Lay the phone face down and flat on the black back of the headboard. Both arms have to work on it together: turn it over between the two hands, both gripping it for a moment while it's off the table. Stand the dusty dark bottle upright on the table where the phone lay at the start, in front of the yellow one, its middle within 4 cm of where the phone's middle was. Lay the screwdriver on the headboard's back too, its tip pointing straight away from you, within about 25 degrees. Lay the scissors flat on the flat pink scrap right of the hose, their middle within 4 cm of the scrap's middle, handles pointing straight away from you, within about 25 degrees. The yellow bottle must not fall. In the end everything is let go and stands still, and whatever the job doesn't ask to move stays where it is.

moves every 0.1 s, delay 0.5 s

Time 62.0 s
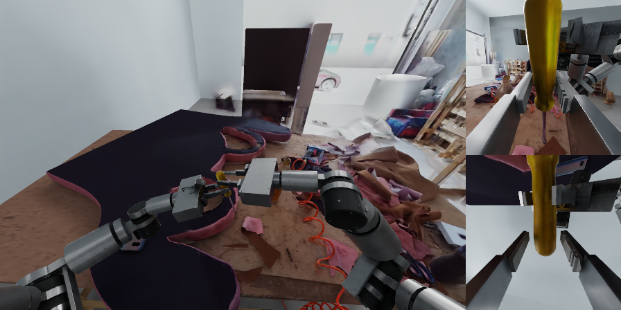C536 R491586339409525532467500406050e596615294 L497595338597477512510492401024e381625283 E500536

R511486496
R523472492
R526468491
R525469491e517480516
R514482495e512487510
R504496500
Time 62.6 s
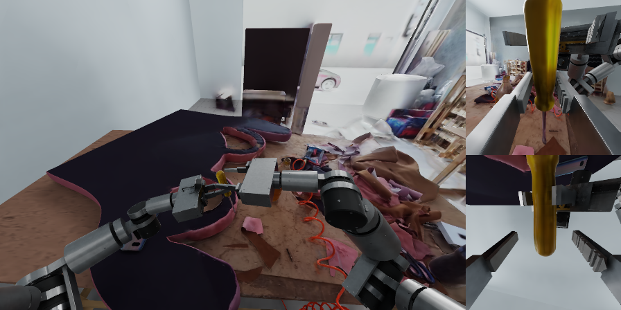C536 R492585338409526532467500405065e597614294 L497595338597477512510492401024e381625283 E500536

hold
hold
hold
L499501498503501501490e499499501
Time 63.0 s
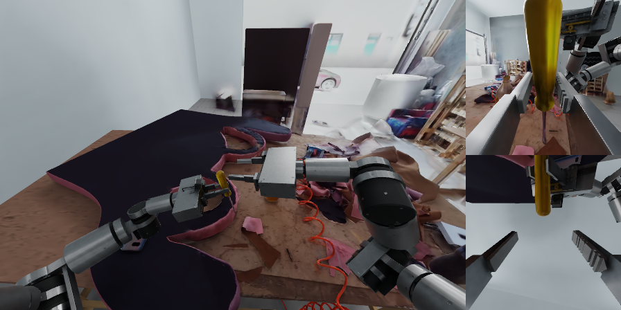C536 R502573335409525532467500406065e602608300 L497595338597477512510492401024e381625283 E500536

L497504491511503505490e494495504
L493511483522505510490e487490507
L488520477531507514490e481485510
L480532474537511519490e476479512
L470544476542514523490e473474514
L456556482544517526490e470470512
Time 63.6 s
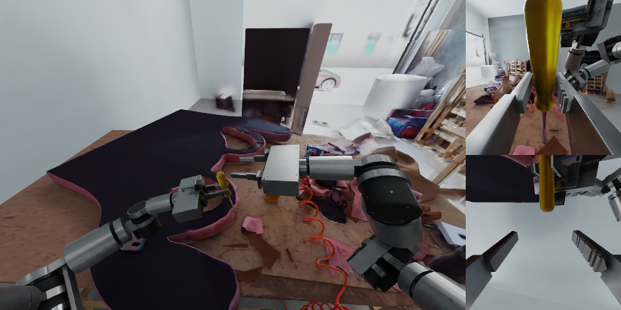C536 R502572335409525532467500406065e603608300 L497595337597478510509497400024e380624284 E500536

L440562492542519529490e469468511
L424563501539520532490e469465508
L411559511534520534490e470465505
L401548518528519535490e473465503
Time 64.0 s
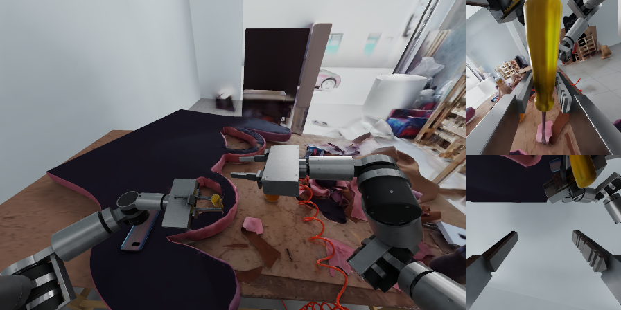C536 R502572335409525532467500406065e603608300 L490607326600503491490546412024e372617288 E500536

L398534521523517533490e475467500
L402522520517514530490e478472497
L416510516511510525490e483477496
L435503512507507519490e487482497
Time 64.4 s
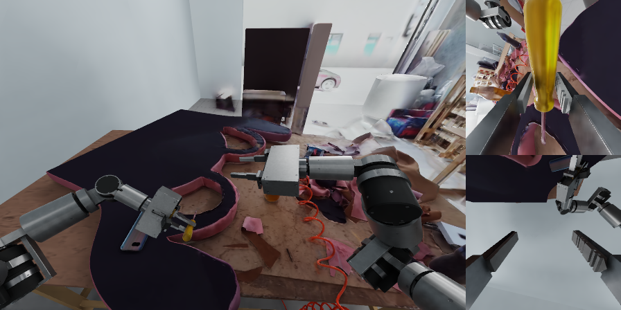C536 R502572335409525532467500406065e603608300 L461633323580557481441571462024e359603292 E500536

L462500507504503511490e493490498
L487499502501501503490e497497498
hold
hold
